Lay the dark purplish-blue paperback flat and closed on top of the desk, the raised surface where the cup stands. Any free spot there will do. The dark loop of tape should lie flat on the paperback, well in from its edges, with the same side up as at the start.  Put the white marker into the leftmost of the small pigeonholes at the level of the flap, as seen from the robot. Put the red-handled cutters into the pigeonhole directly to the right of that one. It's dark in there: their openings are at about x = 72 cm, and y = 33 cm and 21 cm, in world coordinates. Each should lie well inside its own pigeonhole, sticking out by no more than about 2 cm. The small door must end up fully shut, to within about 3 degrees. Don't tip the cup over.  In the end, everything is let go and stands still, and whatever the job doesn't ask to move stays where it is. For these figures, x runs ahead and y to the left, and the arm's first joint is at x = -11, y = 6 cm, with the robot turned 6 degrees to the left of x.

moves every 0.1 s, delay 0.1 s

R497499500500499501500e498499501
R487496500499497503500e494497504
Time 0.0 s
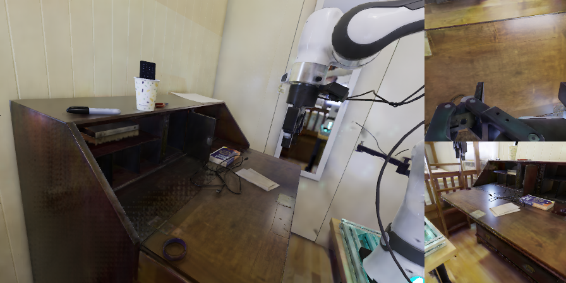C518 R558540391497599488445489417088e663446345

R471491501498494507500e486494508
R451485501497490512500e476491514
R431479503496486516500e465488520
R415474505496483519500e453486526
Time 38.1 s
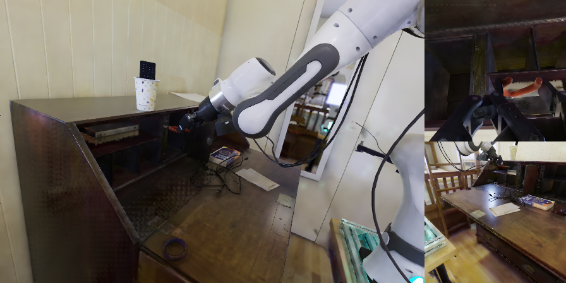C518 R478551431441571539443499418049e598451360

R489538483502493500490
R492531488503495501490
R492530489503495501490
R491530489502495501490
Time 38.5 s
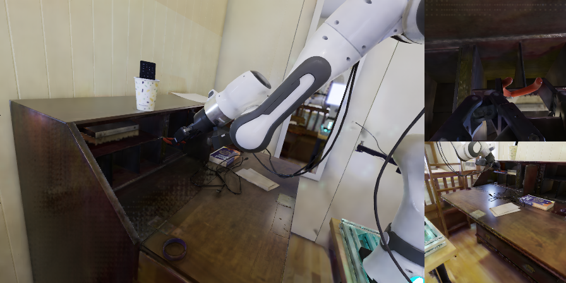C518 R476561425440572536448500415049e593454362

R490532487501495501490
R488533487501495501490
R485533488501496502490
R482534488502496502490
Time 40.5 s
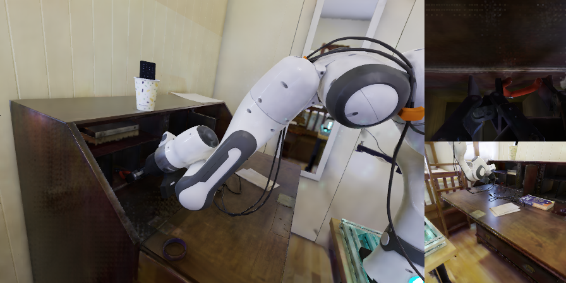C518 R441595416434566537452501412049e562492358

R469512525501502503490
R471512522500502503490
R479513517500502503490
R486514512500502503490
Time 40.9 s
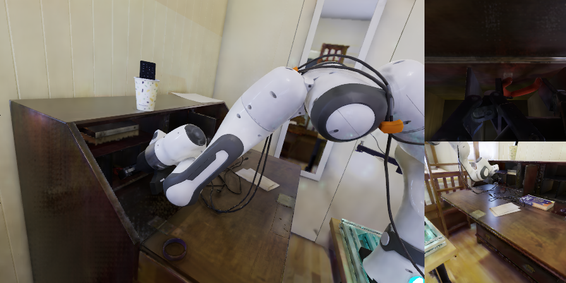C518 R433596421434565538452502413049e559499360

R492515508
R496515507
R498513507
R499511507
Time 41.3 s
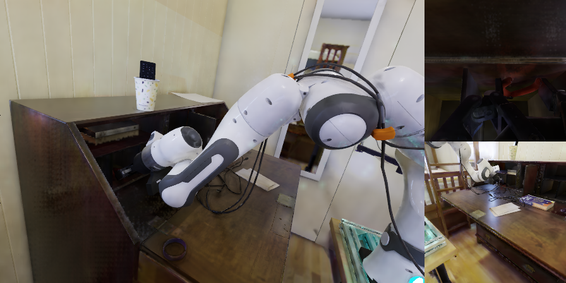C518 R431598422434564538452502412049e558503361

R499509508
R499509508
R499508508499502502514
R500509508499502502508
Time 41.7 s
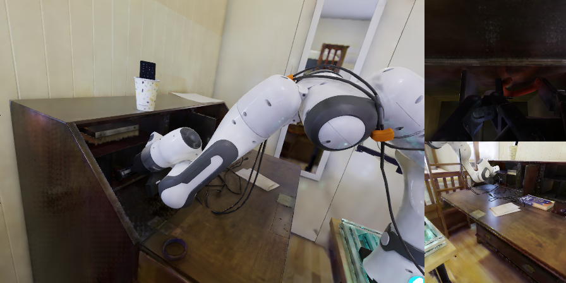C518 R431598422433564538452502413049e558503361

R500508506499501501508
R499506503
R499503501
hold
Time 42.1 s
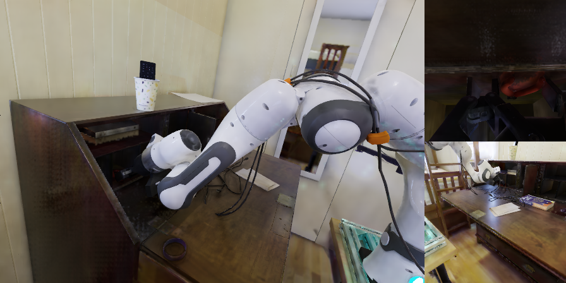C518 R431600424434564539450500414057e558505362

hold
hold
hold
hold
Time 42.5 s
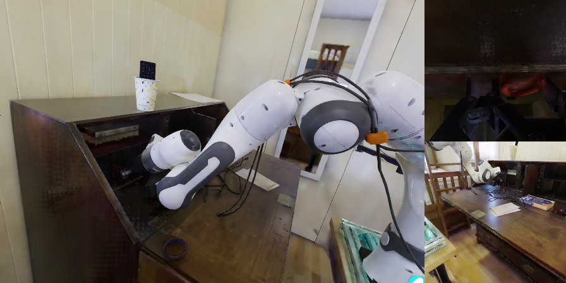C518 R430601424433564538450500413057e558506363

hold
R507491496
R513482493
R523478488499500498500
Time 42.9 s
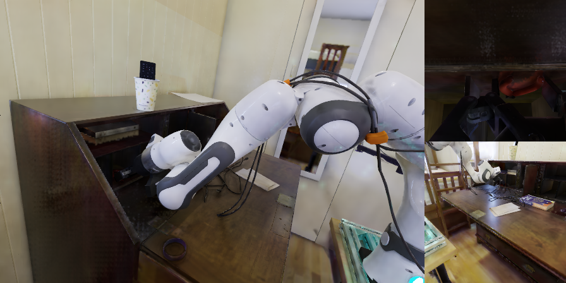C518 R430600424433563538451500413057e558505363

R533476483498499496500
R540476479497499494500
R544476477497498493500
R538482480497499494500
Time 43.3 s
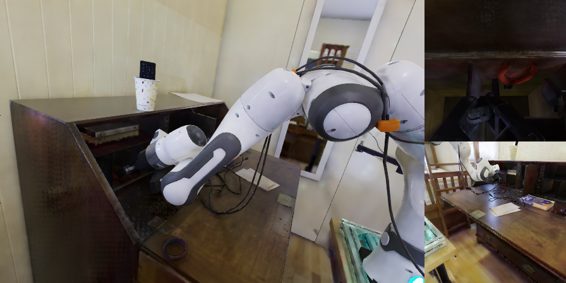C518 R434594421432563537452500412057e560498362

R538485481497499494500
R536487482497499494500
R535488483497498495500
R530490486498499496500
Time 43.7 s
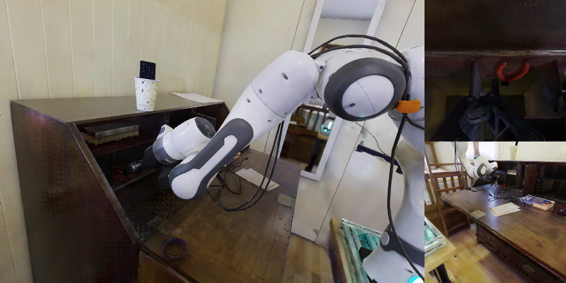C518 R440590418434566535453500412057e563489361

R528491487498499496500
R525492489498499496500
R524492489499499496500
R523492489499499496500
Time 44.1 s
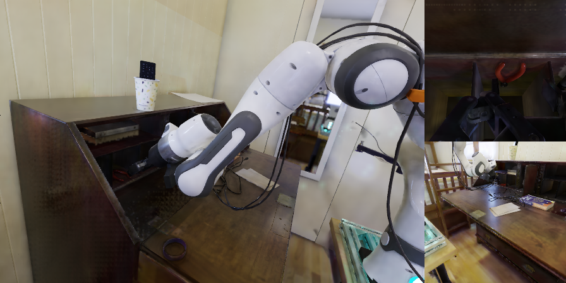C518 R444588416435568534453500412057e566484360

R522492489499499496500
R522492490498499496500
R522492491498499496500
R520494492499499497500
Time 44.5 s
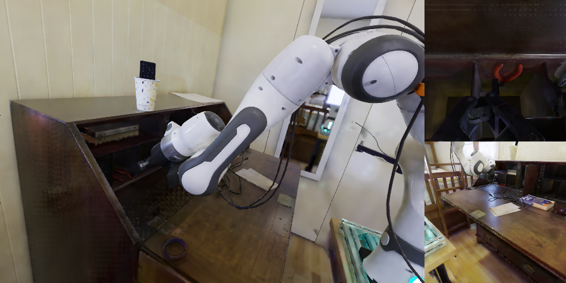C518 R447587414435569534454500411057e567481360

R518496493499499497500
R516497493499499497500
R514497494499499497500
R513497494
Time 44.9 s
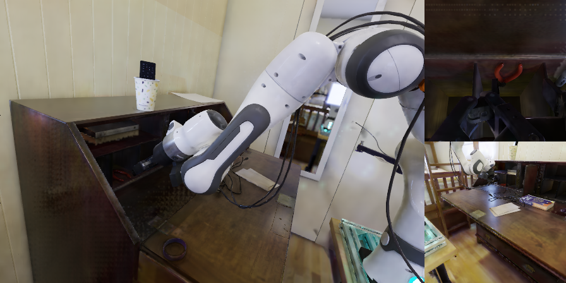C518 R448586414436569533454500411057e568479360

R513497494
R511497495
R509498496
R506500498
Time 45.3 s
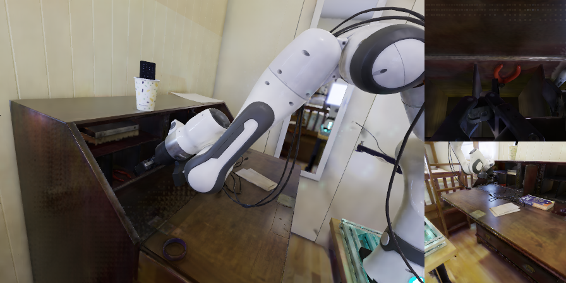C518 R450585412436570532455501410057e569477360

R503501500
R500502501
R499502502
R498501502
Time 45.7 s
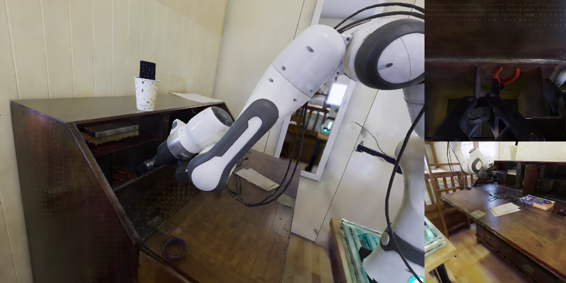C518 R452585412437571532456501410057e571476360

R497501502
R497501501
R497501501
R497501501
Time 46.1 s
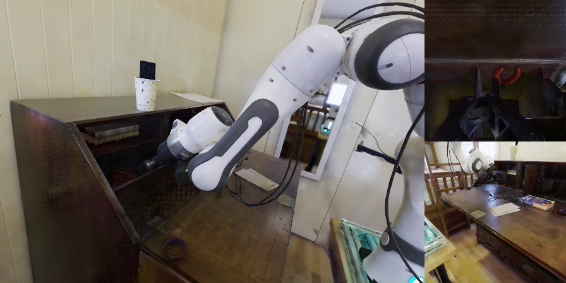C518 R452585412438571532455500411057e571475360

R497501501
R497501501
R505481511499500499487
R513460522499500498487
R521441531498499496475
R528428535497499495486
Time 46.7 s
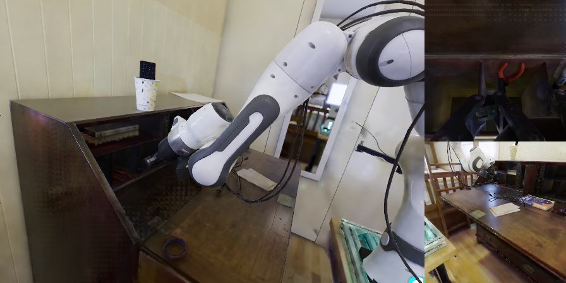C518 R453581416438572532454500411044e573473361

R535424533497498494473
R538426527497496494483
R540433525497496494475
R540439526497497494483
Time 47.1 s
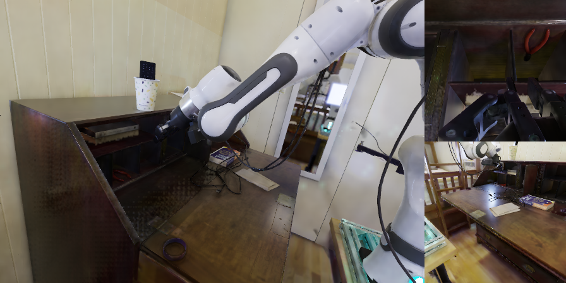C518 R459559430442575532452500412018e585461367

R537455525497498495488
R532468522498499496500
R528481520498500497495
R525488520498501498500
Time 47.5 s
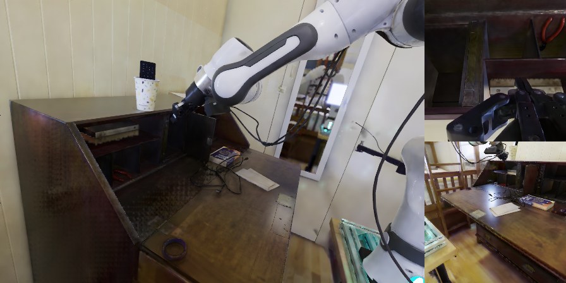C518 R469544441446579531451500413002e596453370

R524492522499501498500
R524494525499502498500
R524494527498503499500
R523494528498503499500
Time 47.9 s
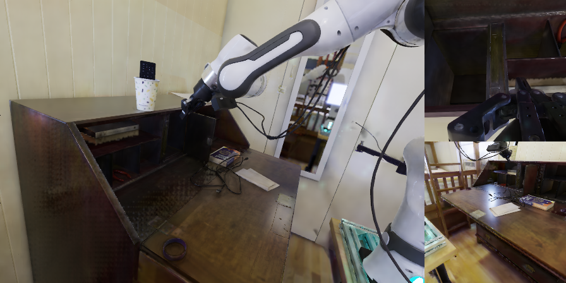C518 R475542449450580532447501415000e599452372

R522493528498503499500
R520493528498503499500
R518492529498503499500
R517492529498503500500
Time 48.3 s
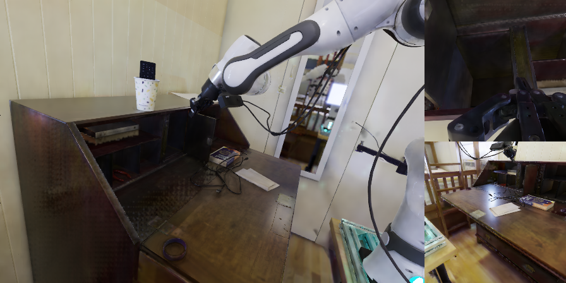C518 R483542460454582534442501419000e601452373

R516492530498503500500
R516492531498503500500
R515493531498503500500
R514493532498503500500
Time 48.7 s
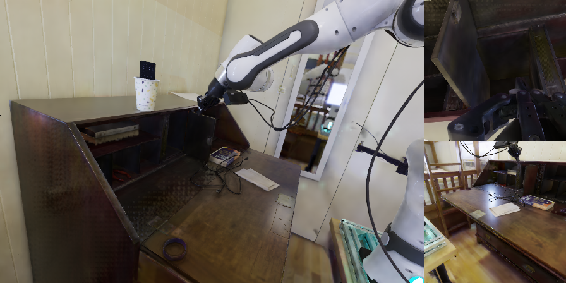C518 R490540470457583536437501423000e602452375

R513495533499503500500
R512496534499503499500
R512497534499503499500
R511497535499503500500
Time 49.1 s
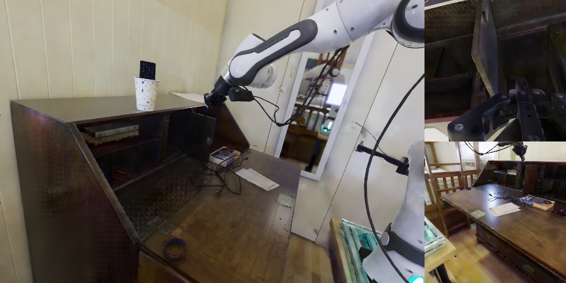C518 R497539479461584538432501427000e602452377

R510498536499503500500
R509499537499503500500
R508500538499502500500
R506502539499501501500
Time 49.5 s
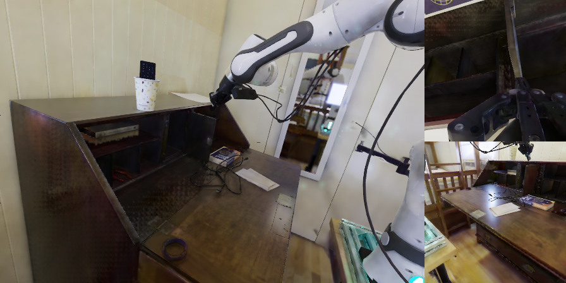C518 R503538490464585539428502431000e601453380

R504504540499501501500
R503506540
R500513537
R498519534500499502500
